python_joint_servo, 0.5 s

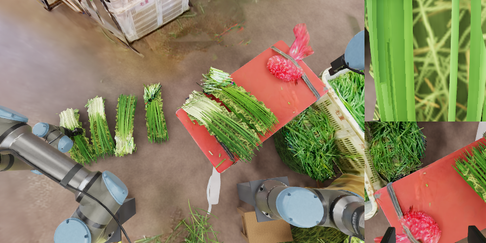R joints -101 -83 -103 -83 90 166, 406 -575 712, 0 1 -100, -4 100 1, 87. L joints -41 -165 -101 -5 85 208, 465 662 44, 2 -6 -100, -35 94 -6, 88. Camera 148 -20 1329, 25 -1 -97, -13 -99 -2
right.servo_j([-1.769, -1.440, -1.799, -1.444, 1.573, 2.902])
right.gripper.move(0.087)
left.servo_j([-0.716, -2.879, -1.759, -0.093, 1.488, 3.639])
left.gripper.move(0.088)

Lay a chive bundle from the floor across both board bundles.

left.servo_j([-0.524, -2.884, -1.607, -0.608, 1.116, 3.915])
